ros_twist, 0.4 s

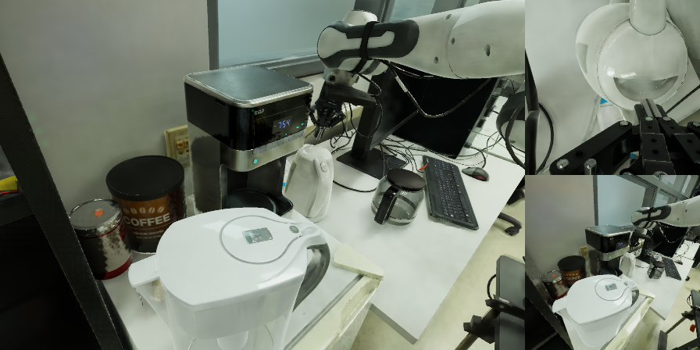R 756 -258 272, 11 11 -99, 71 69 16, 0. Camera 433 525 660, 46 -69 -56, -81 -59 7

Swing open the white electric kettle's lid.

twist: {linear: {x: -0.015, y: 0.016, z: -0.033}, angular: {x: 0.00, y: 0.01, z: -0.01}}
gripper: {position: 0.000}
